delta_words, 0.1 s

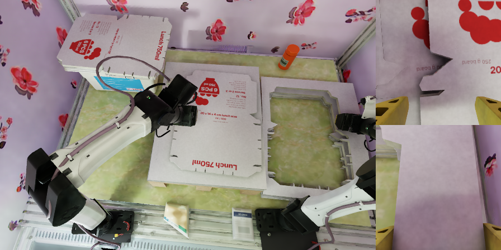R 600 735 355, 10 75 65, 99 -5 -10, 71. L -30 639 332, 19 88 44, 98 -12 -18, 58. Camera 803, -1 91 41, 100 2 0

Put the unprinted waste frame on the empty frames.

R left 1 down 26 ccw 2 tipleft 1 open 21 L right 0 tipaway 0 open 1
